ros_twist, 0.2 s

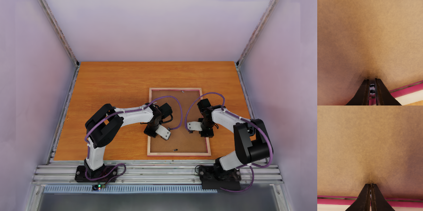R 212 -244 25, 0 1 -100, 100 2 0, 0. L 213 25 23, -1 -1 -100, -90 43 0, 7. Camera -163 4 967, 51 -1 -86, 0 -100 1

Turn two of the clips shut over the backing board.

right_twist: {linear: {x: -0.009, y: 0.000, z: 0.000}, angular: {x: 0.00, y: 0.02, z: 0.00}}
right_gripper: {position: 0.016}
left_twist: {linear: {x: 0.004, y: -0.003, z: 0.000}, angular: {x: 0.02, y: -0.01, z: 0.02}}
left_gripper: {position: 0.020}
